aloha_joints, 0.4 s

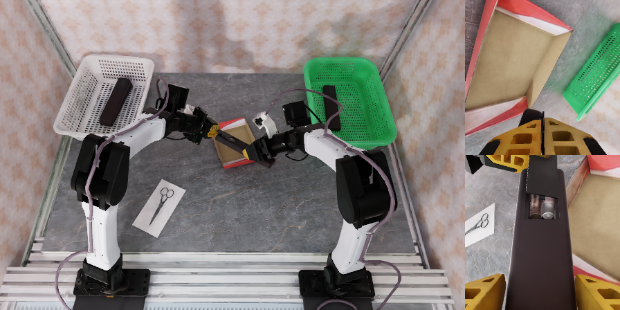R joints 16 107 69 -22 -46 -12, 372 -72 103, 13 79 -60, 69 -51 -51, 47. L joints -16 119 85 -17 36 -77, 448 29 102, 26 -72 -64, 59 -40 70, 1. Camera -140 -20 981, 49 0 -87, 1 -100 0
[-0.285, 2.083, 1.485, -0.299, 0.628, -1.338, 0.01, 0.274, 1.868, 1.198, -0.384, -0.799, -0.212, 0.48]

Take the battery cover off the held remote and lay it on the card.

[-0.256, 2.082, 1.524, -0.372, 0.650, -1.304, 0.00, 0.275, 1.859, 1.191, -0.379, -0.799, -0.208, 0.00]
